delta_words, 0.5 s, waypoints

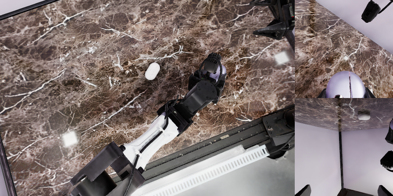R 317 574 344, -94 35 -3, 2 -3 -100, 89. L 226 671 203, 63 39 68, 78 -37 -51, 48. Camera 766, 0 98 18, 100 0 0

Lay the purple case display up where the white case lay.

R up 1 tipaway 0 open 1 L right 20 down 36 away 19 tipaway 1 cw 15 tipleft 24 close 4
